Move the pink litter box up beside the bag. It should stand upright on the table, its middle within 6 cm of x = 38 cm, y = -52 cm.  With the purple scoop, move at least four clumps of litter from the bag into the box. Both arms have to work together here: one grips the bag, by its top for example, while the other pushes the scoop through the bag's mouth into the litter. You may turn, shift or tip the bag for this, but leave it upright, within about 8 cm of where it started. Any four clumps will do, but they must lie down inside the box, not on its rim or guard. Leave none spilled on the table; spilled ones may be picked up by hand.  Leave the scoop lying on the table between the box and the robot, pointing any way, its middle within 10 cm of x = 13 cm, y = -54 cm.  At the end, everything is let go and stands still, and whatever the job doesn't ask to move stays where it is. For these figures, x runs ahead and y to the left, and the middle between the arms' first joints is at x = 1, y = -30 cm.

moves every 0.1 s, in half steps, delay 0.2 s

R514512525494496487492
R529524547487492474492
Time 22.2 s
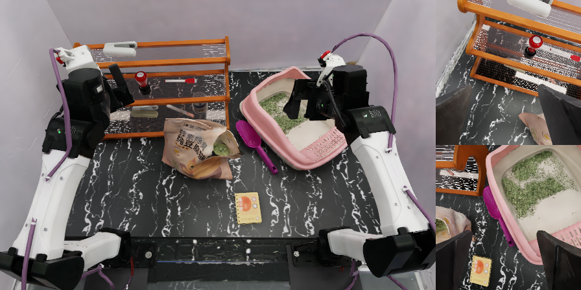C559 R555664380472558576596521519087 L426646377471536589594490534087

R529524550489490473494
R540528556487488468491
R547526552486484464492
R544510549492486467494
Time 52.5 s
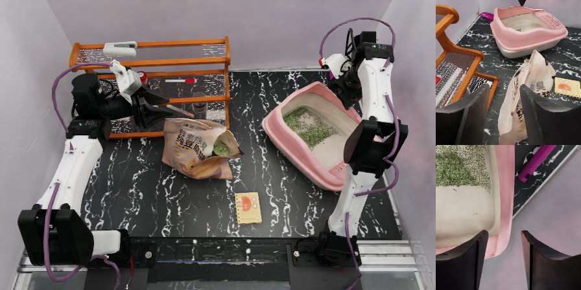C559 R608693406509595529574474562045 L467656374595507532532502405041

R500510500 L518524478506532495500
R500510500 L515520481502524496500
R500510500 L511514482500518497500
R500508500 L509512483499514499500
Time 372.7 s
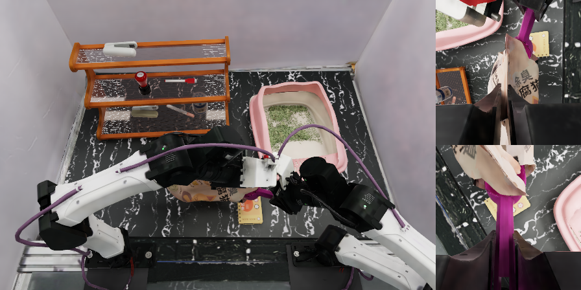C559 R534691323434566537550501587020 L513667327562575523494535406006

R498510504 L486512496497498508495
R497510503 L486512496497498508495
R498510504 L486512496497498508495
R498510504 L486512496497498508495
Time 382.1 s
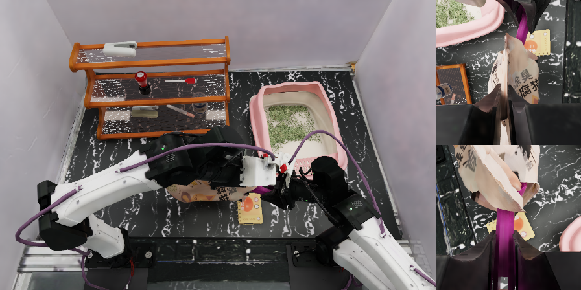C559 R529697329414542529536510593020 L512667328561575525496535406006

R503504500 L492512494497504506495
L492512494497504506495
L490512492497504506495
L490512492497502506495
L492512494495502507495
R497504500 L492512494495504507495
R496506501 L492512494497504506495
R493506501 L492512494497504506495
R493508504 L492512494497504506495
R493508504 L492512494495502507495
R493506504 L492512494495502507495
R494502505 L492512494497502506495
R494502505 L492512494497504506495
R496502504 L492512494497504506495
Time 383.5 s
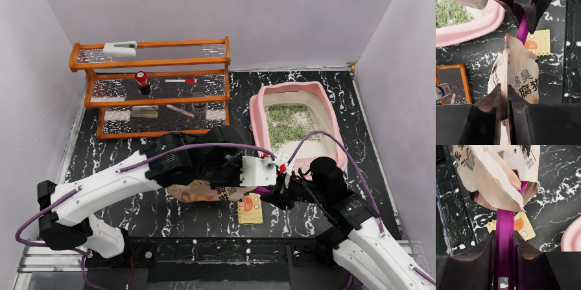C559 R529698329414542529537511592020 L512667328561575525496535406006

R496502504 L492512494497504506495
R497500506 L492512494497502506495
R498500504 L492512494497502506495
L492512494497504506495
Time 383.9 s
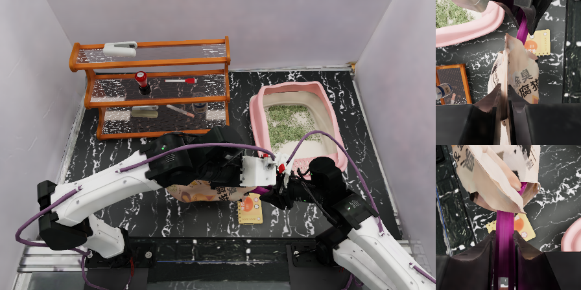C559 R528698329414542529537510592020 L512667328561575525496535406006

L492512494497504506495
L492512494495504507495
L492512494497502506495
L490512492497502506495
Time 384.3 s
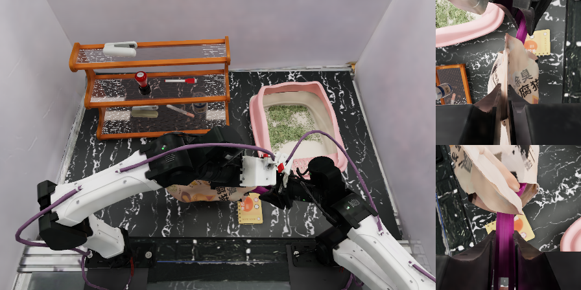C559 R528699329414542530537510592020 L512667328561575525496535406006

R497496500503498503490 L492512494497504506495
R494494500503494506490 L492512494497504506495
R493496501504492507490 L492512494497504506495
R493496501504490510490 L492512494497502506495
R492496500504490510490 L492512494495502507495
R492494500505490512490 L492512494497504506495
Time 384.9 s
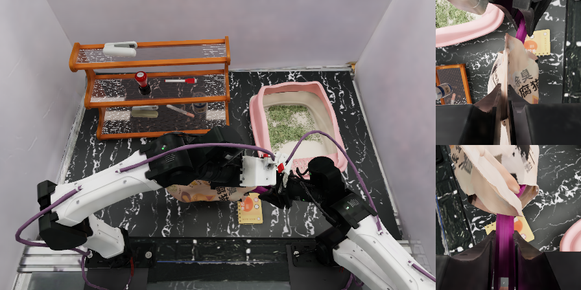C559 R528699330414541529536510593020 L512667328561575525496535406006

R493494498506490513490 L492512494497504506495
R494496497506490513490 L492512494497504506495
R496498496506490513490 L492512494497502506495
R496498493506490513490 L492512494495502507495
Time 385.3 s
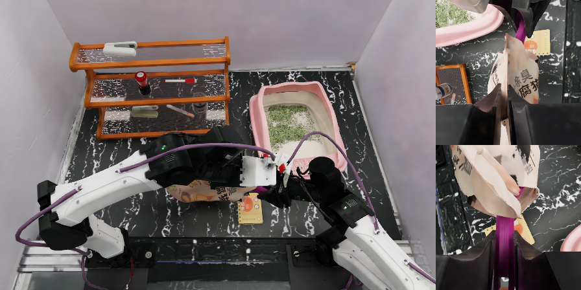C559 R527699330412537528534510593020 L512667328561575525496535406006

R506498486505490512490 L492512494497502506495
R516498482504490510490 L492512494497504506495
R524494478504492510490 L492512494497504506495
R525498474502490509490 L492512494497504506495
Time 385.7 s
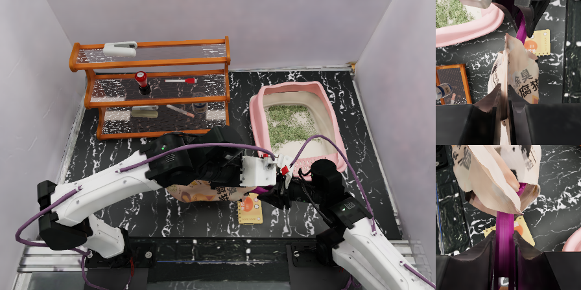C559 R528701330410533528532510594020 L512667328561575525496535406006

R527506470501488507490 L492512494495502507495
R530508473500488506490 L490512492497502506495
R530510473500488506490 L492512494497502506495
R527508476500490506490 L492512494497504506495
